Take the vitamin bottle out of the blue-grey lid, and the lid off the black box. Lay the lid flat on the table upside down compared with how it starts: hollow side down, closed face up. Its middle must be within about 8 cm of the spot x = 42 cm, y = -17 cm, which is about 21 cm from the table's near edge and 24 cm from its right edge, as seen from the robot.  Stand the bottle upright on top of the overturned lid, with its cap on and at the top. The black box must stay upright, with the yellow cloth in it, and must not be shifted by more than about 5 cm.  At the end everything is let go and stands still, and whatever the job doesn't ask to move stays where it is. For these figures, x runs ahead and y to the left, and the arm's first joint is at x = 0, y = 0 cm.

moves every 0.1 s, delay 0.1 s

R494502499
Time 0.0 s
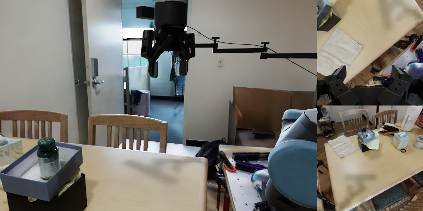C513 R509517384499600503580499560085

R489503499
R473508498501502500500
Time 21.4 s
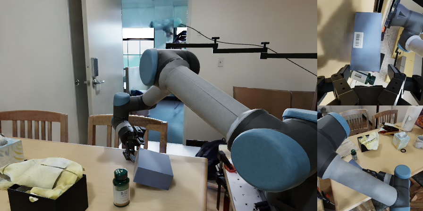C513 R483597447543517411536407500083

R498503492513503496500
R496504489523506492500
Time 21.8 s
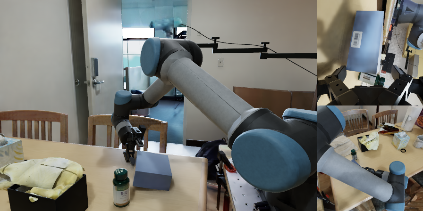C513 R483600444540530414530406481084

R495503490522505493500
R493500502516503498500
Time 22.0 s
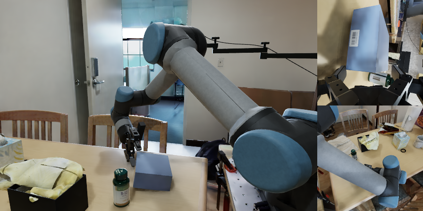C513 R482601441539544419523410462084

R492499510513502502500
R492497516509501504500
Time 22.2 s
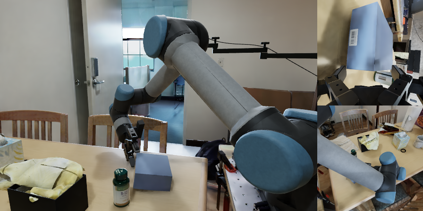C513 R480602442537551423523414454084

R493497515507500503500
R496497510504500502500
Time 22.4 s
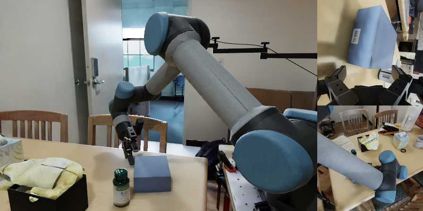C513 R479602445536555425524417451084

R498497506
R500496502
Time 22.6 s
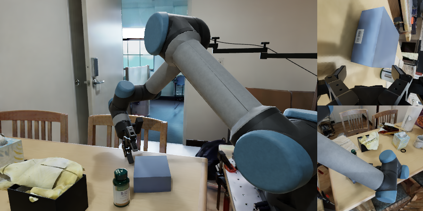C513 R479602446536556426525417449084

R500496502
R500496501
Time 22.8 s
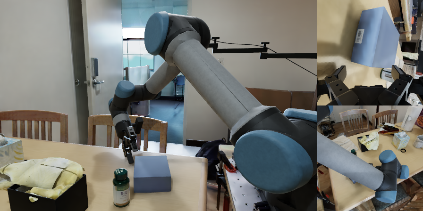C513 R479602446536557426525418449084

R500498501
hold
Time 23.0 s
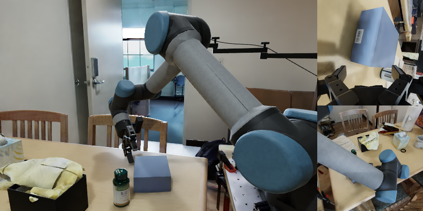C513 R479601446536557426525418449084

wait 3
R500493499502499501500
R500487497504498503500
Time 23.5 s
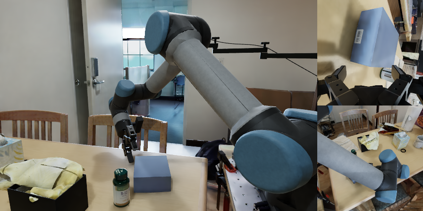C513 R479601446536557426525418449084

R499471491510494508500
R498459485514492511500
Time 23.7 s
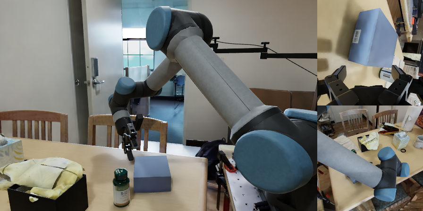C513 R479597445535562430529421445084

R497451469520488516500
R497452457523486518500
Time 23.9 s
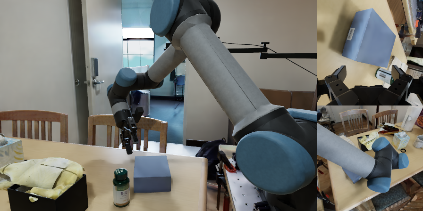C513 R478588442533572440539431439084

R496462441524485520500
R495471434524486519500
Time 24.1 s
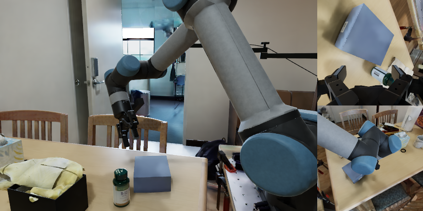C513 R478580432528585455553447434084

R495483428523486519500
R495487427524486519500
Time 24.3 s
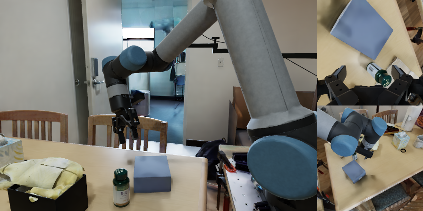C513 R477577423522592467562460432084

R495500435521487518500
R496510443520488516500
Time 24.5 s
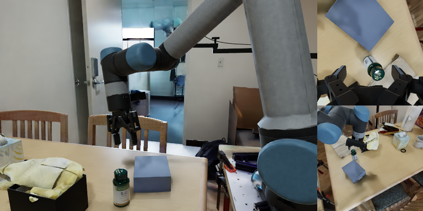C513 R476575407510598486573483434084

R498515462513492511500
R499513474509494506500
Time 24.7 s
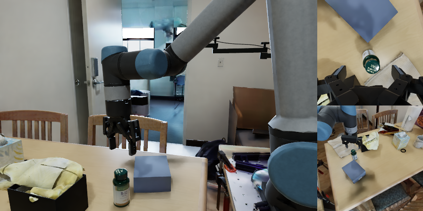C513 R475578399502600497578496438084

R499507490503498502500
R500504494
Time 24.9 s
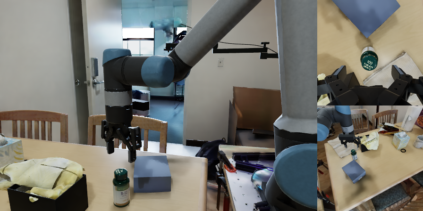C513 R475579396500600500579500439084

R501502498
R501502498
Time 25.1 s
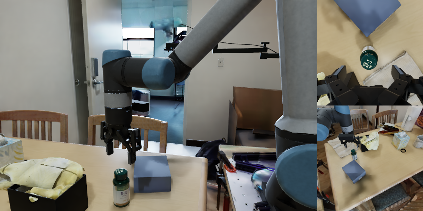C513 R475579396501600500579500439084

R501502499
R501502499
R501502499
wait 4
R499506500500500500485
R499511500500500500485
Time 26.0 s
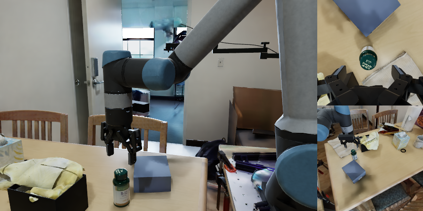C513 R475580396501600500579500439084

R499526500500500500486
R500537501
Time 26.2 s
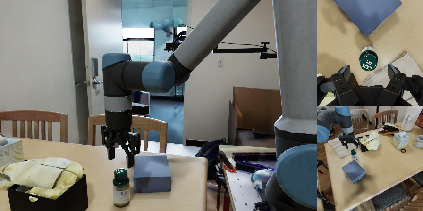C513 R475583396500600500579500439069

R500542501
R500539500
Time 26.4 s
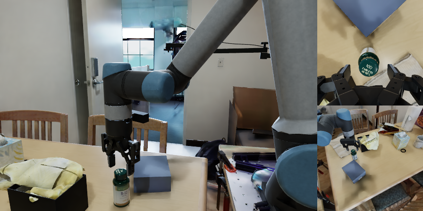C513 R475589396500600500579500439069

R500529500
R500521500
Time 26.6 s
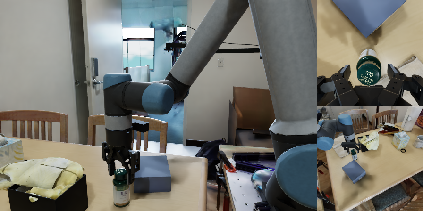C513 R475597396500600500579500439069

R500509501
R500504500
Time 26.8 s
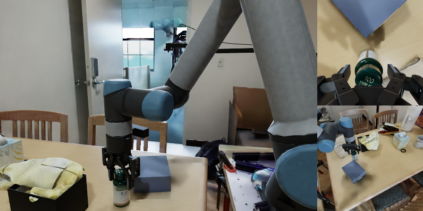C513 R475599396501600500579500439069

hold
hold
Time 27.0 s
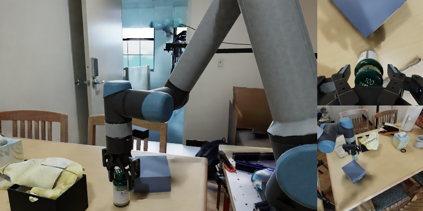C513 R475599396501600500579500439069

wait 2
R500500501500500500460
R500500501500500500460
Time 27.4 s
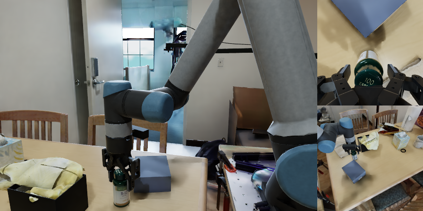C513 R475599396501600500579500439068

R500500501500500500460
R500500500500500500460
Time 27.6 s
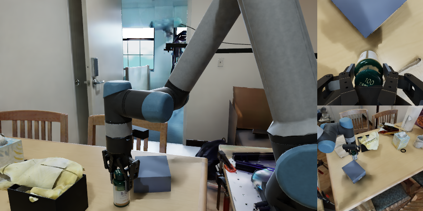C513 R475599396501600500579500439047

R501491500500500500460
R500486501500500500460
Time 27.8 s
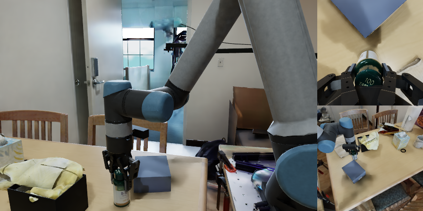C513 R475599396501600500579499439047

R500467500500500500460
R499456501
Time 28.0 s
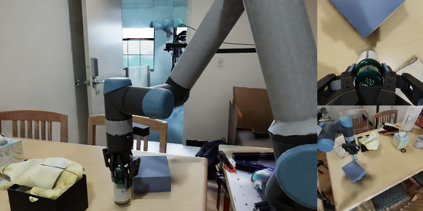C513 R475596396501600500579499439047

R500447504
R502450508
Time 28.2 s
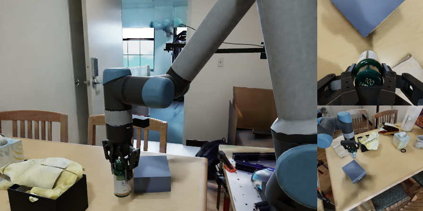C513 R475586396501600499579498439047

R511465521
R519477533
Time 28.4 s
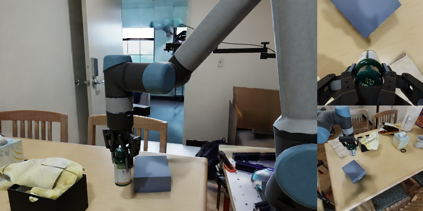C513 R477579398501600499579499439047

R530490548
R535494556
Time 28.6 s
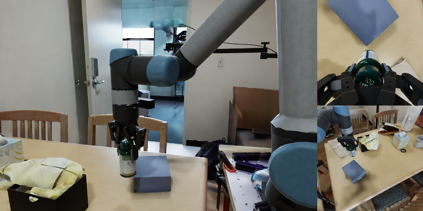C513 R480577404501600500579499439047

R538498558
R536498555
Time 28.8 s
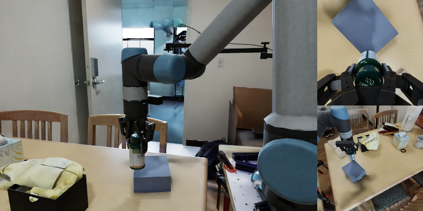C513 R487577414501600499579499439047

R527502541
R519507529
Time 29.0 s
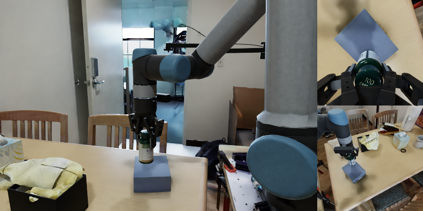C513 R493577423501600499579499439047

R508514513
R504518506
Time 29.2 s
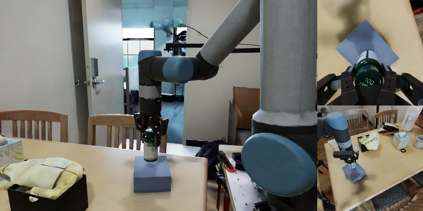C513 R496579428501600500579499439047

R500517501
R500514501
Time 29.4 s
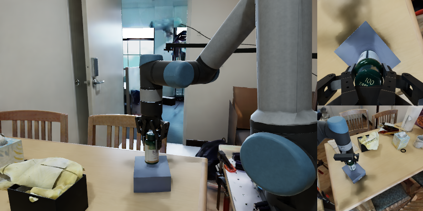C513 R497583428501600500579499439047

R500508501
R500504500
